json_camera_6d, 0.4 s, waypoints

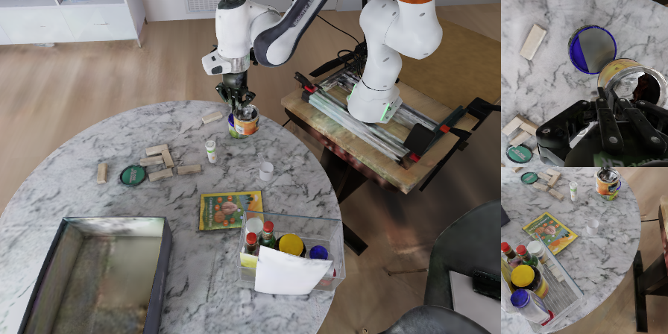R -47 -185 1007, -1 61 79, 89 36 -27, 10. Camera 842, 0 -60 -80
{"arm": {"position": [-0.047, -0.185, 1.007], "rotation": [0.447, -0.704, 0.552, 0.894, 0.358, -0.267], "gripper": 0.010}}

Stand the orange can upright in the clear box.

{"arm": {"position": [0.047, -0.089, 0.884], "rotation": [0.441, -0.716, 0.541, 0.897, 0.350, -0.269], "gripper": 0.000}}
